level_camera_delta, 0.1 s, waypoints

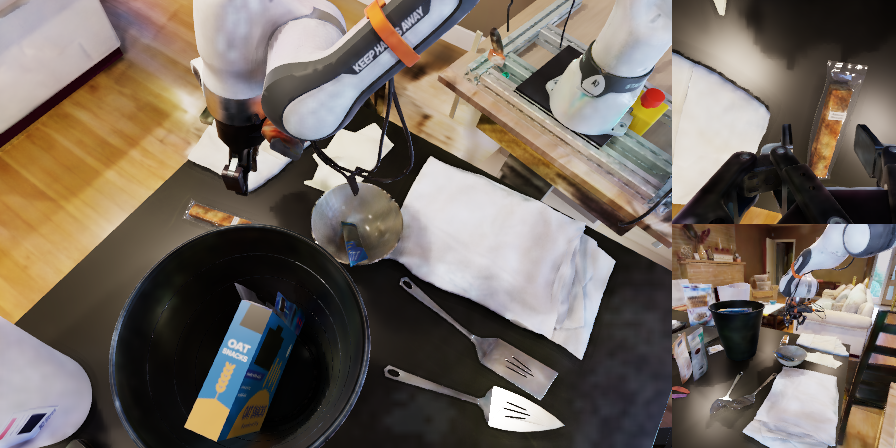R -154 621 407, -12 99 -8, -17 -10 -98, 50. Camera 737, 0 89 46, 100 0 0

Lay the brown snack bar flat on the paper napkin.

R471515487502510499499
